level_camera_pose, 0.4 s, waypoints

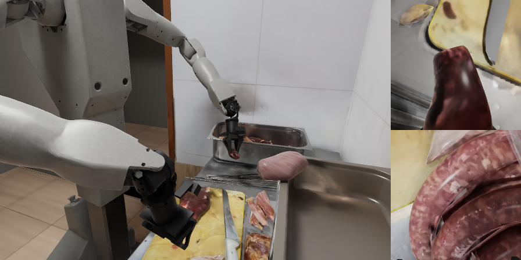R -49 433 443, 16 97 20, 80 0 -60, 60. L 174 476 1000, 1 85 -53, -98 -10 -17, 32. Base. Head 7 63. Camera 640, 0 34 94, 100 0 0
R488608361516597520580500440060 L543619500501585447402490483032 B500500500 E500500

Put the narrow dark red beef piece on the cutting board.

R488608361516597520580500440061 L529629466489585449401490505026
